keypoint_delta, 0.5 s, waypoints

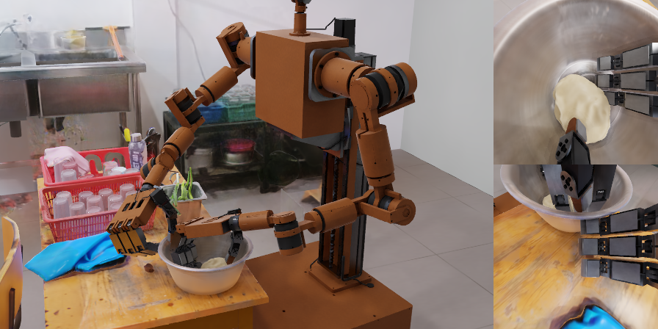R -240 822 1540, 64 75 18, 71 -67 22, 13, tips -139 -57 125, -113 -77 119, -89 -101 115, -69 -127 103. L -85 871 1517, 34 92 -21, -89 24 -40, 58, tips -136 56 131, -160 130 126, -125 149 129, -100 173 117. Base. Camera 913, 0 34 94, 100 0 0

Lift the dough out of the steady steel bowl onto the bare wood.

R499498499502497501496503500t500500500i500500501m500500500r500500500 L497491486506505526496502517t500501499i504496499m505495499r505495500 B500500500
